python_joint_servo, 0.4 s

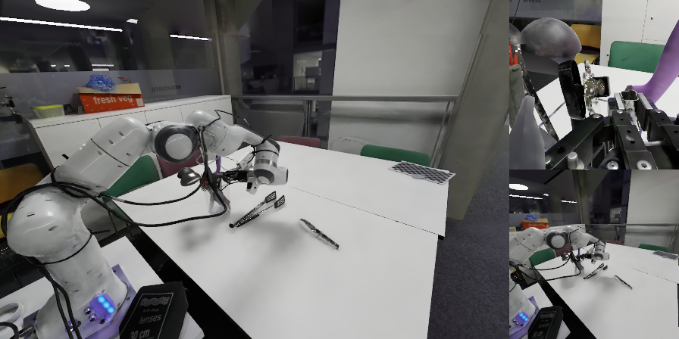R joints -11 56 -2 -76 63 68 40, 592 118 195, -37 92 -10, 93 38 3, 18. Camera 39 -653 635, 66 63 -41, 67 -74 -6
arm.servo_j([-0.196, 0.969, -0.038, -1.318, 1.107, 1.180, 0.694])
arm.gripper.move(0.018)

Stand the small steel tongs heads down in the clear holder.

arm.servo_j([-0.200, 0.969, -0.036, -1.320, 1.107, 1.183, 0.692])
arm.gripper.move(0.004)
